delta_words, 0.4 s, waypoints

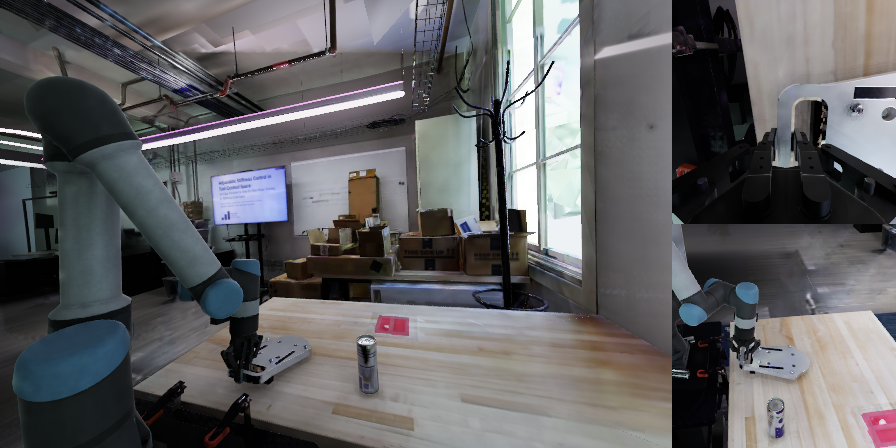R -279 413 615, -6 99 -14, 39 15 91, 18. Camera 473, 0 4 100, 100 6 0

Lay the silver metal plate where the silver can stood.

R right 5 down 2 near 19 ccw 2 close 18
